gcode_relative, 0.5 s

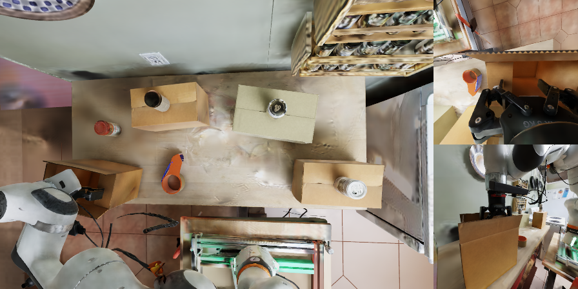R 305 557 210, -3 0 -100, 19 98 -1, 88. Camera 449 -2 1062, 1 14 -99, 0 -99 -14

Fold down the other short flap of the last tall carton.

G91 G1 X8.4 Y40.3 Z89.3 A-0.1 B0.0 C0.2 S87.8
